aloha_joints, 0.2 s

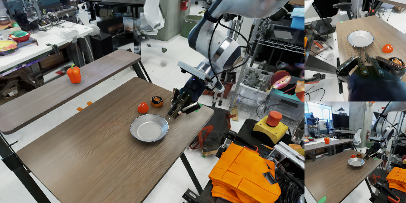R joints -21 50 -8 -100 64 112 32, 573 -104 49, 18 77 -61, 97 -26 -3, 22. Camera 254 406 586, 50 -60 -62, -77 -64 0
[-0.360, 0.879, -0.141, -1.753, 1.115, 1.957, 0.559, 0.25]

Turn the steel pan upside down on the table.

[-0.188, 0.609, -0.209, -1.955, 1.010, 2.143, 0.722, 0.00]
